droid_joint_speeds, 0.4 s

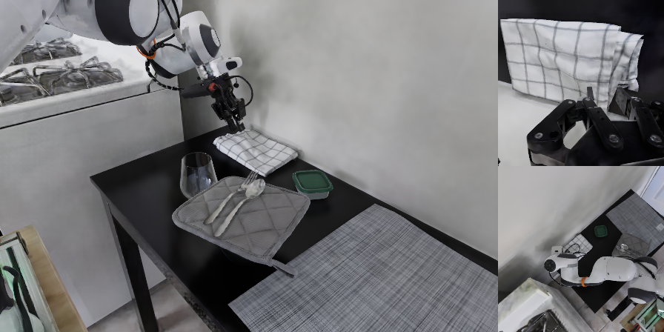R joints 25 59 8 -65 -36 119 43, 704 303 49, 20 -35 -92, -4 93 -36, 35. Camera 111 -406 510, 56 62 -55, 75 -66 2

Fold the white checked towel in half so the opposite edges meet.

[-0.01, 0.00, 0.00, -0.01, 0.01, 0.01, 0.00, 1.00]
